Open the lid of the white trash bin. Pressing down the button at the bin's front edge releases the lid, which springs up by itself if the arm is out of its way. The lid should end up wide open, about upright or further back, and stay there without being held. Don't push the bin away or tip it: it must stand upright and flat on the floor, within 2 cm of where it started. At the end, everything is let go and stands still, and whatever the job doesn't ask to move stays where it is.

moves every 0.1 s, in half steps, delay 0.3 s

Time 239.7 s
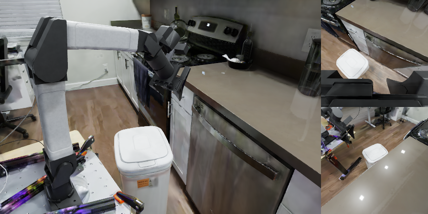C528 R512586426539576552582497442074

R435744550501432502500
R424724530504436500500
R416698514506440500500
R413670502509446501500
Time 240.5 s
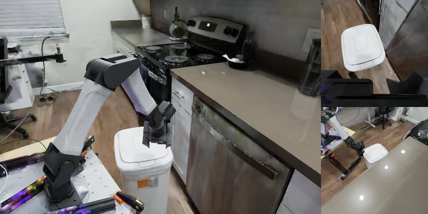C528 R496655439500580560600502497074

R471534491503488503500
R471532485500492504500
R466536478496492508500
R462538473493494509500
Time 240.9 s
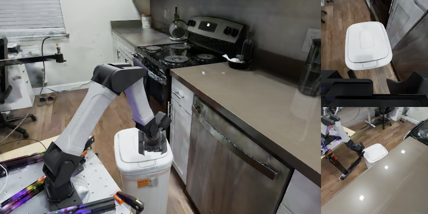C528 R492662439495578563600499508074

R462538471493494511500
R465536475493496509500
R475524484494496507500
R490508495
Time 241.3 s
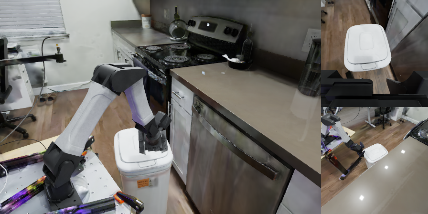C528 R492663440495576564599498510074

R501498504
R503496503
R505496502
R505496502
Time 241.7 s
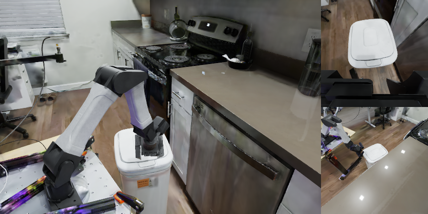C528 R487667437491578562599502512074

R505496502
R505496502
R505496502
R503496503
R503496503
R505496502
R501506515500502500460
R497514527500502500460
R489534545500502500460
R480556554497502503461
R480572554496504501483
